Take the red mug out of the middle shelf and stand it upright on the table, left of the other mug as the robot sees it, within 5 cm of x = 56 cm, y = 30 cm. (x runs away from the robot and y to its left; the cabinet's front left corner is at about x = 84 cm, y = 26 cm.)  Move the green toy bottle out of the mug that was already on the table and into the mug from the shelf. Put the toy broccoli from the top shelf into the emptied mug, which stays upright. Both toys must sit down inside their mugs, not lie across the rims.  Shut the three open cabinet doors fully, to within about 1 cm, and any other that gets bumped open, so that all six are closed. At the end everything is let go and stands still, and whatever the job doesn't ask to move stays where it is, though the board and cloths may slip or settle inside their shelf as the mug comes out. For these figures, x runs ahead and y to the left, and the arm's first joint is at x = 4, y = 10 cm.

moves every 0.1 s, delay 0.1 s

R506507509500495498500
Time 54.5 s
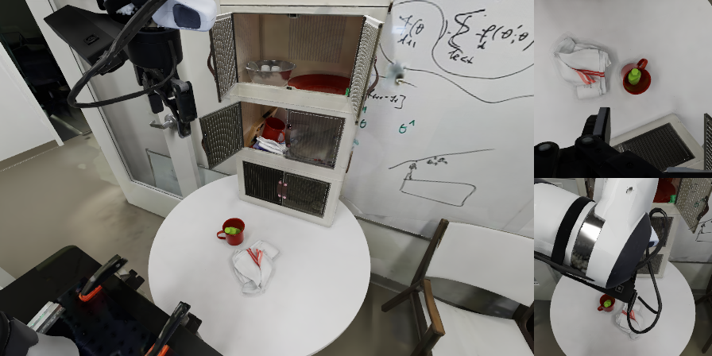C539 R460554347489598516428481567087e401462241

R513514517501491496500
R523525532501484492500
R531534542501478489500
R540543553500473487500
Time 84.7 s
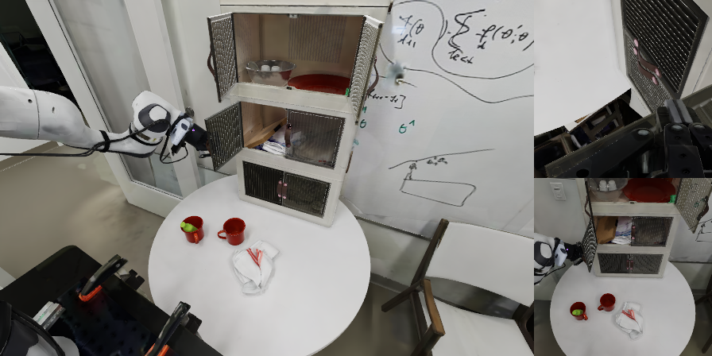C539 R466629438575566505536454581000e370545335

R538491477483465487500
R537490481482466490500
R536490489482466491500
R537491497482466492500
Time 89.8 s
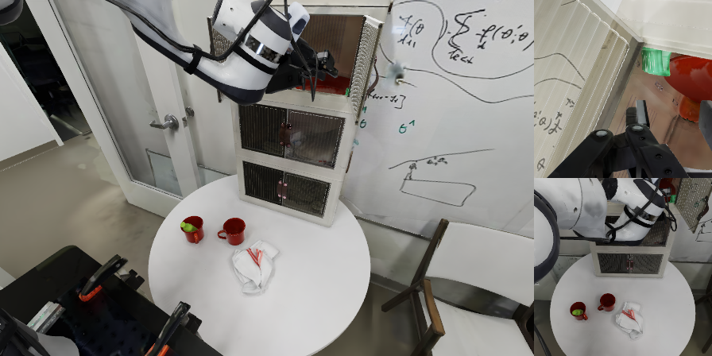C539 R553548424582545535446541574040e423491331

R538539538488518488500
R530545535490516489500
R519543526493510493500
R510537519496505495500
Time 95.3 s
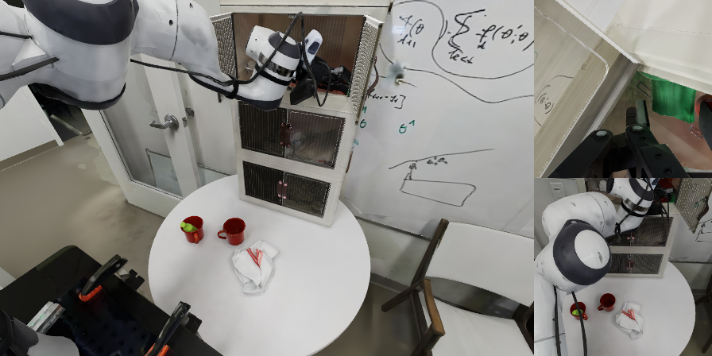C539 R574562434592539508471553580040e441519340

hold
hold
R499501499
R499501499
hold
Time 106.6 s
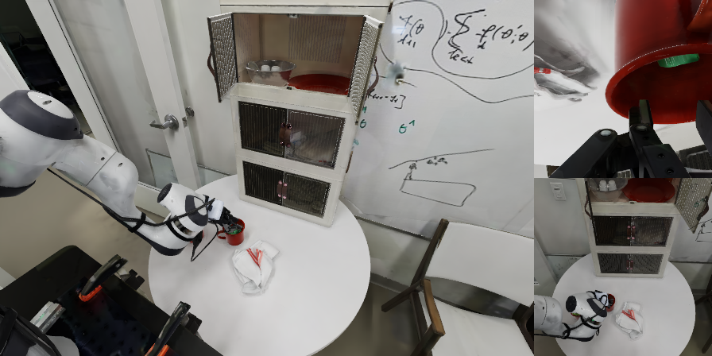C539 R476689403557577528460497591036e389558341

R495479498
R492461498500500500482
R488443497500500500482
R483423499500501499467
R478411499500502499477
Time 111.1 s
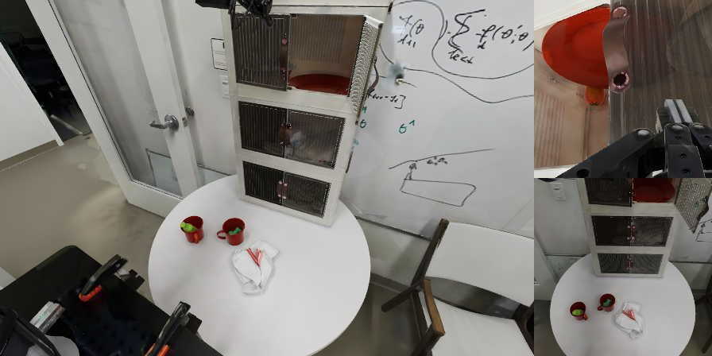C539 R507521440552571547434498575000e413470310

R501502512
R500502509
R500501507
R499501505
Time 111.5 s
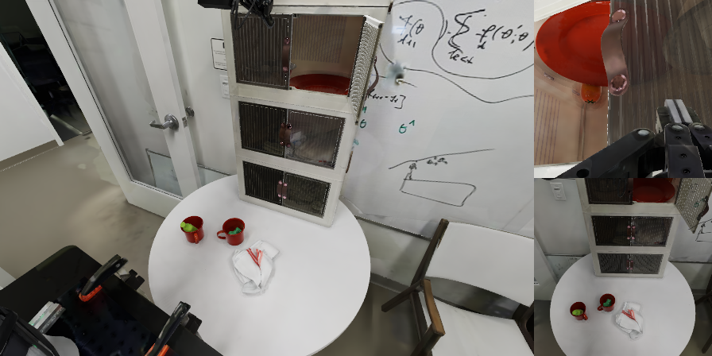C539 R508521442553571547434499575000e413472312

R499501505
R499501504
R499501503
R499501503
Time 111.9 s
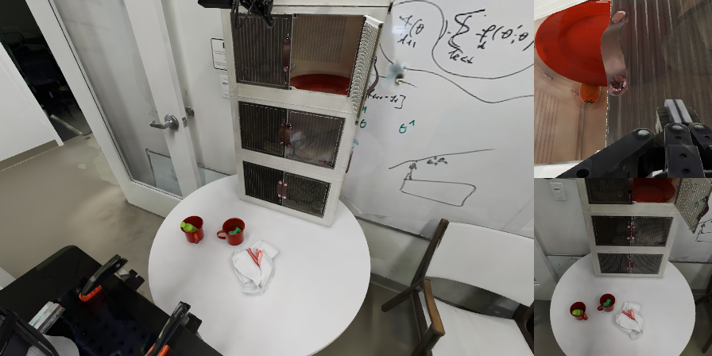C539 R508521443552571547433500575000e413472313

R499501503
R499501503
R499501503
R499501503
R499501503
R499501503
R499501503
R499501503
R500496493500496500500
R500491483500492500500
R504484465500485501500
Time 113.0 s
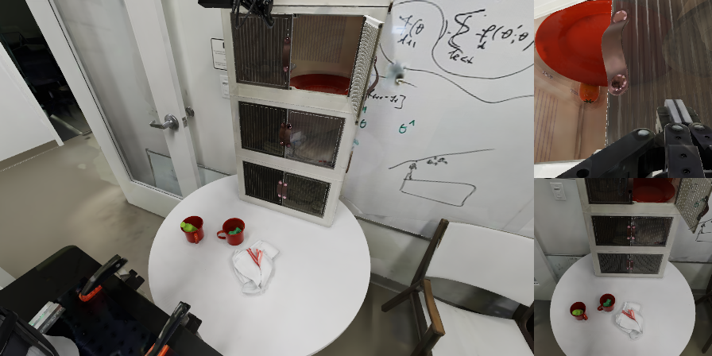C539 R508521442552571547432502573000e415471311

R508477448501479503500
R522476434501474504500
R532477427502471505500
R540480425502471505500
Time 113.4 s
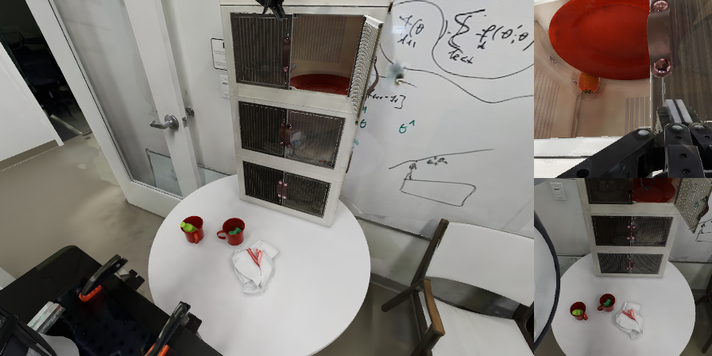C539 R519514429542572555419503558000e421466302

R543484427501471504500
R545486432500472503500
R547486437500473501500
R554487444500474500500
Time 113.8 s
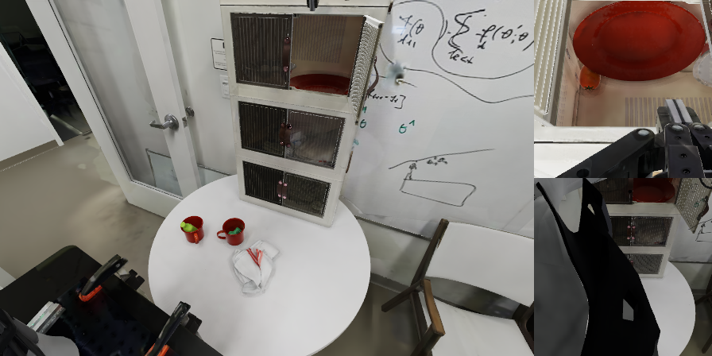C539 R533509410525573564407500536000e429463293

R561489449500475500500
R574497458499477499500
R582504468497479498500
R565512484495486497500
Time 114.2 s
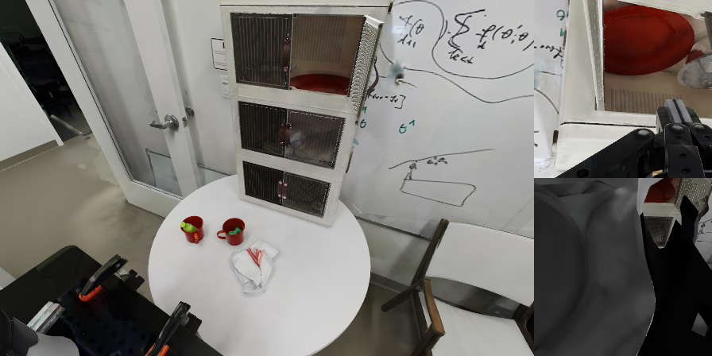C539 R553502391503570572400497507000e442470296

R562528492494488497500
R559536497494488498500e584572510
R545529499495491498500
R525534496496497499500
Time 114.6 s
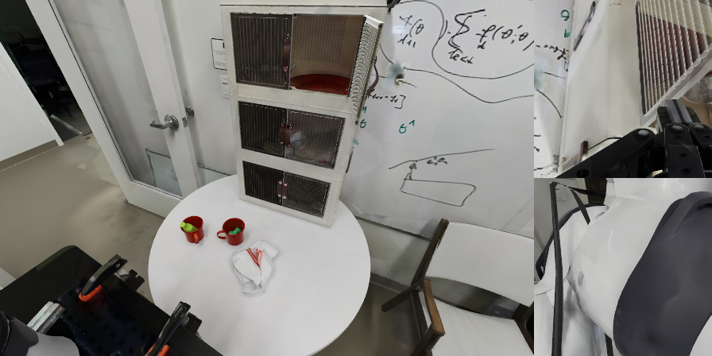C539 R567509390495571570400499494000e458481303

R503538497496502499500
R475525502497506499500
R457512503498510499500
R443502501498513500500
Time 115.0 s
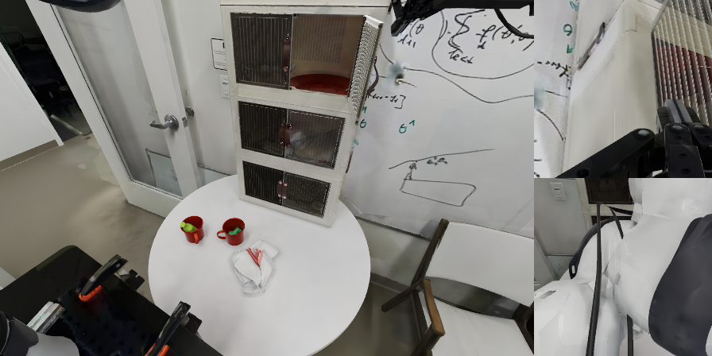C539 R570520391495572569400500493000e463487304

R435497498499514501500
R433499499500515503500
R434504502500515504500
R439508508500515505500
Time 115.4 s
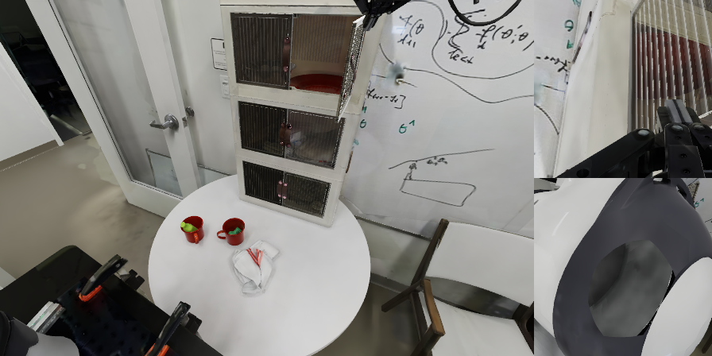C539 R557518398505573568400504503000e446475304

R444509513500514504500
R452509519499514504500
R459508523499514503500
R468507529499515503500e484492494
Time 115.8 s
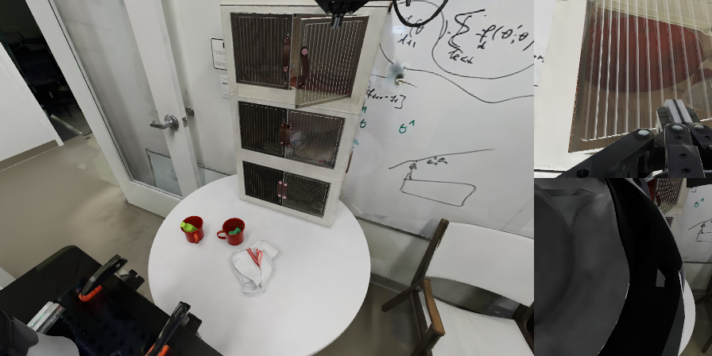C539 R541518410512573568401502516000e435468301

R476506533499515502500
R485505532499514502500
R493504531499513501500
R502503527499511500500
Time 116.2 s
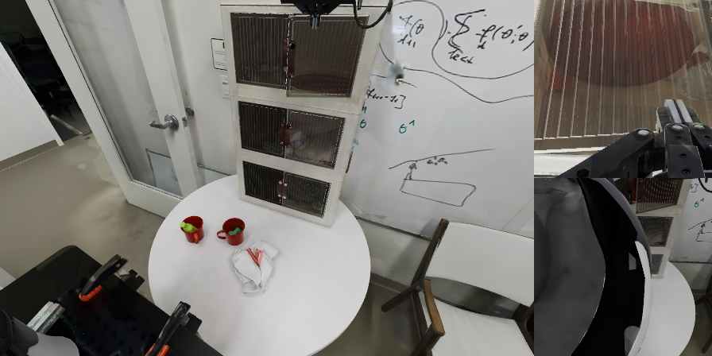C539 R533519422517573567403499526000e433469304

R508502525498509499500
R510501519498507499500
R511500514498506499500
R511499508499505499500
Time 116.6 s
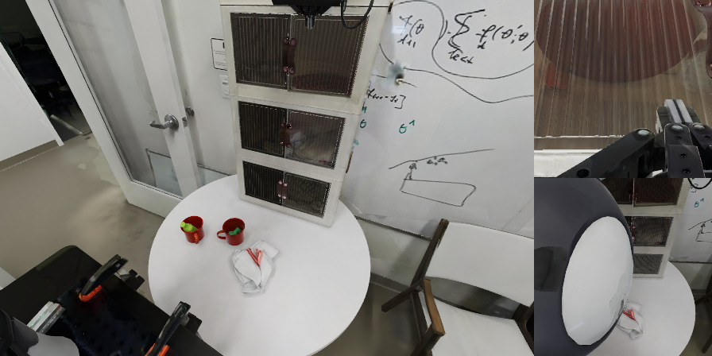C539 R533520430519573566404499529000e433472309

R512499505499504499500
R510499500499504500500
R508499498499504500500
R507499498499504500500
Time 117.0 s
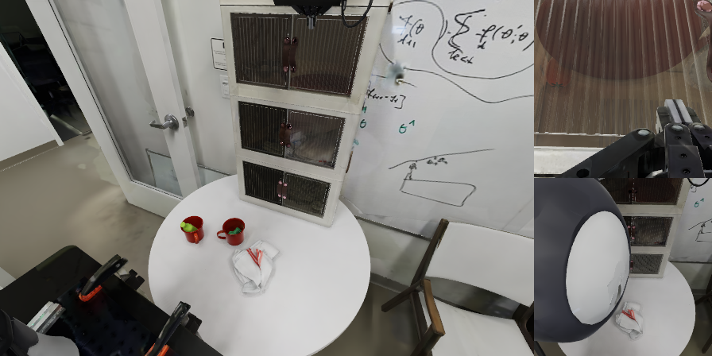C539 R535520432520573565405500530000e433474311

R507499498499504500500
R506499498499504500500
R507499498499504500500
R507499498499503499500
R506499498
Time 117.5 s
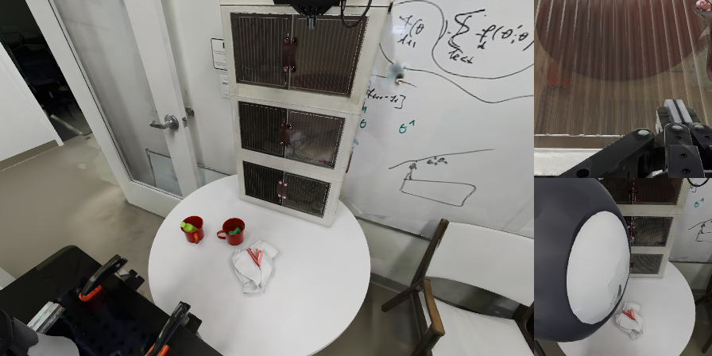C539 R535520432520573565405499531000e433474311

R506499499
R505499499
R504499499
R504499499
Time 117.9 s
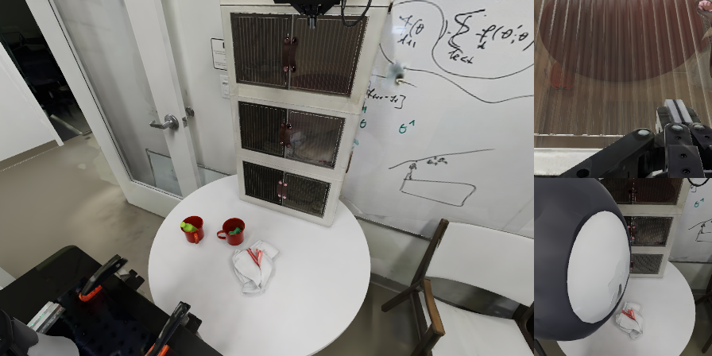C539 R535520431521574564405499532000e433474311

R504499499
R504499499
R504499499
R504499499
R504499499
R504499499
R504499499
R499499490
R494499481
R482504466499502500539
R467509452498503501539
R450516441497503503540
R436521433496502505540
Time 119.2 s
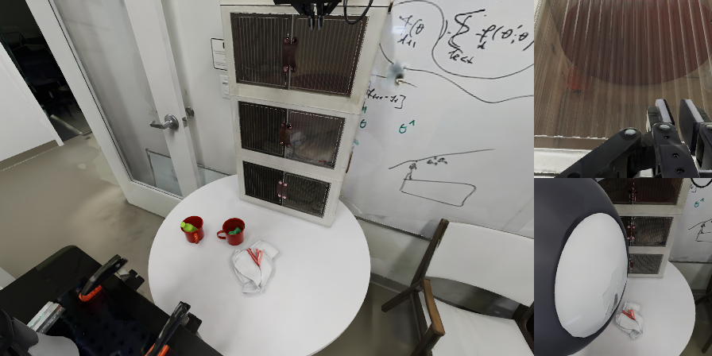C539 R536520424528575560407504537022e431470305

R433525435497501507540
R434527440498500508540
R442525451499499508540
R450522461500498507537
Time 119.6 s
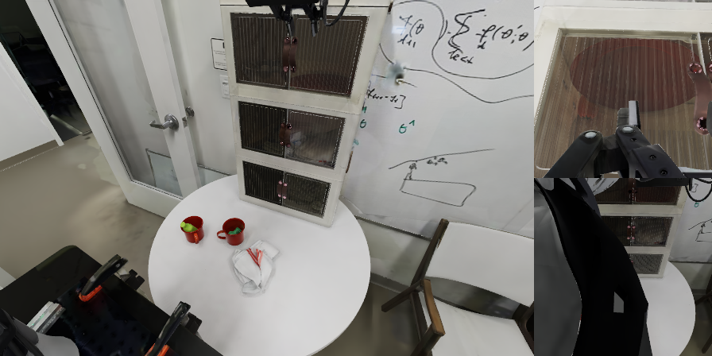C539 R525524410529578555409505542060e427463291

R460517473501497505527
R468513482502496504518
R473511489502496504508
R476510492502496503500
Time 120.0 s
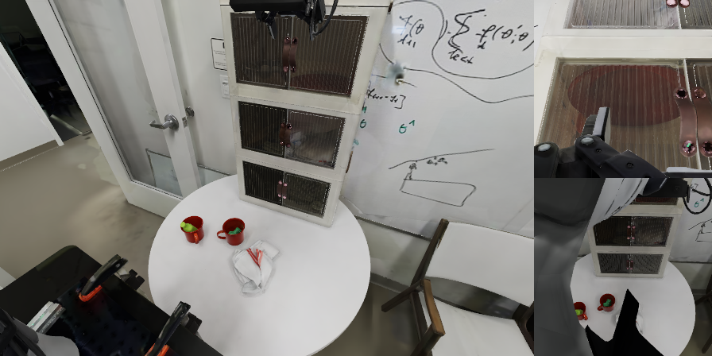C539 R521526405528579555409503542087e427460282

R477510494501496503500
R478509494501496503500
R480509493501497503500
R486508492501498502500
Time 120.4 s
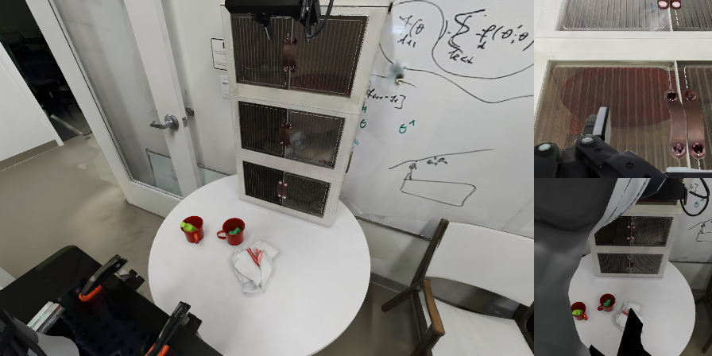C539 R517526405526579556409501541087e427460280

R492507492
R496505494
R499503498
hold
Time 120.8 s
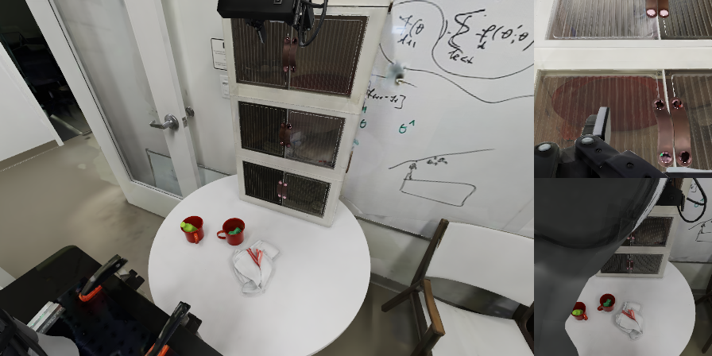C539 R514528403524579557408499540087e428459276

R503500502
R503500502
R504500502
R504500502
R504500502
R504500502
R504500502
R504500502
R503500502
R502500501
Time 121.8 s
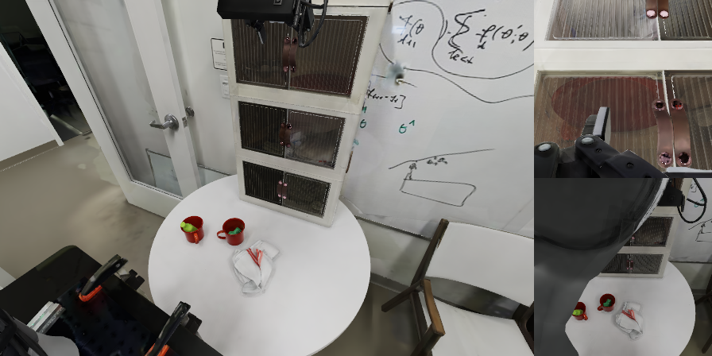C539 R515528403524579557408500540087e428459276

hold
hold
hold
hold
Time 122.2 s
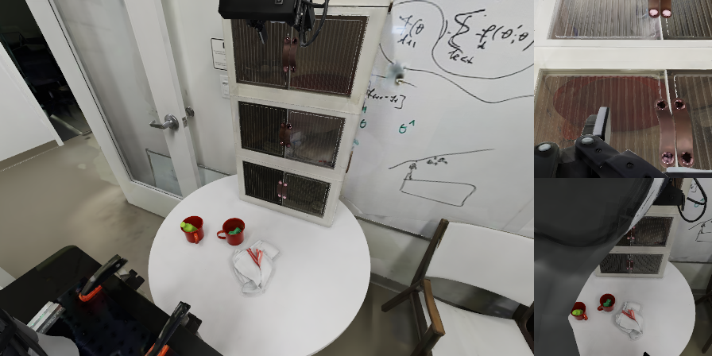C539 R515528403525579556408500540087e427459277

hold
hold
hold
hold
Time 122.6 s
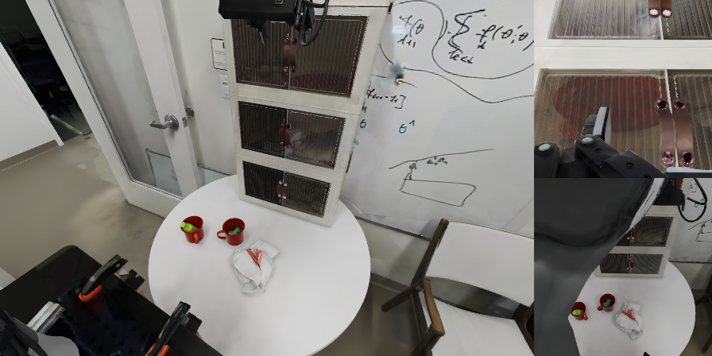C539 R515528403525579556408500540087e427459277

hold
hold
hold
hold
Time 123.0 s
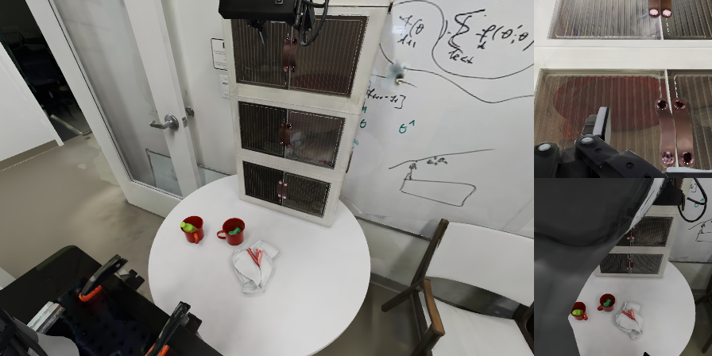C539 R515528403525579556408500540087e427459277

hold
hold
hold
hold
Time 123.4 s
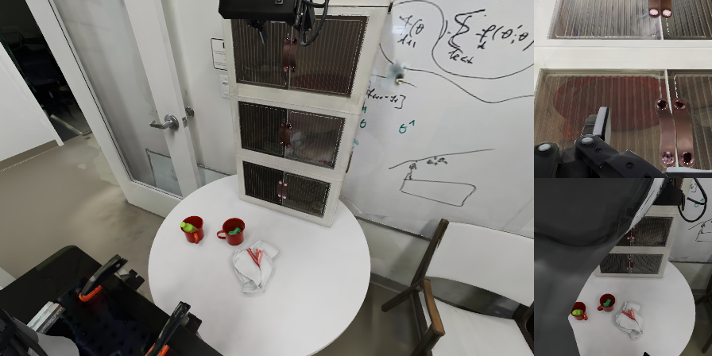C539 R515528403525579556408500540087e427459277

done
